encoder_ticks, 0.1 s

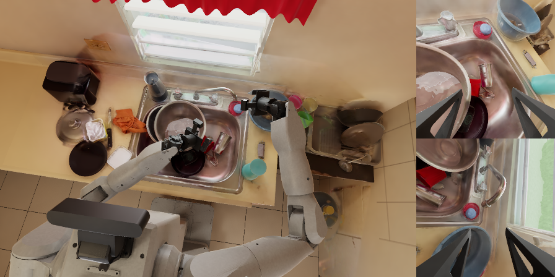R joints -33 -55 29 91 7 3 62, 675 -325 381, 46 50 -74, 81 11 58, 63. L joints 19 18 -48 -109 72 51 -43, 508 -132 260, 47 -53 -71, -49 -82 28, 89. Camera 198 -197 1304, 28 4 -96, 14 -99 0
1671,1417,2379,3088,2133,2077,2753,63,2262,2247,1506,811,2872,2626,1558,89

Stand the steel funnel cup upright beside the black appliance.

1671,1417,2379,3088,2133,2077,2753,62,2293,2209,1488,868,2890,2615,1526,89
